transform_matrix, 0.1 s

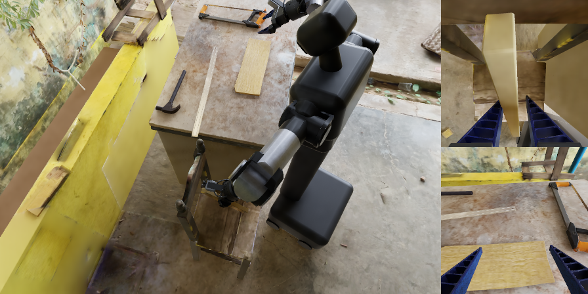R 440 -307 201, 79 24 -57, 30 -95 1, 103. L 192 451 -124, 43 9 -90, 32 -95 6, 34. Camera -109 811 1204, 29 -38 -88, -83 -56 -4
right matrix: 0.541 0.301 0.785 0.440 0.183 -0.953 0.239 -0.307 0.821 0.014 -0.571 0.201; gripper: 0.103
left matrix: 0.843 0.318 0.434 0.192 0.309 -0.947 0.093 0.451 0.440 0.056 -0.896 -0.124; gripper: 0.034

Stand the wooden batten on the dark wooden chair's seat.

left matrix: 0.799 0.333 0.501 0.182 0.298 -0.943 0.150 0.484 0.522 0.030 -0.852 -0.145; gripper: 0.000
